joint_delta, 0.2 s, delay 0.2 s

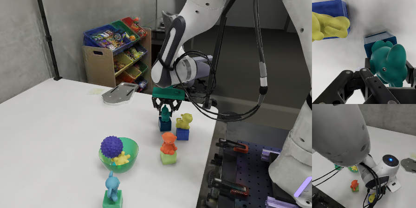R joints -26 40 -5 -121 11 164 39, 484 -299 81, 5 -2 -100, 98 20 5, 51. Camera 242 520 657, 29 -80 -52, -94 -34 0

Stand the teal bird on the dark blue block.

R493507506505505502498537
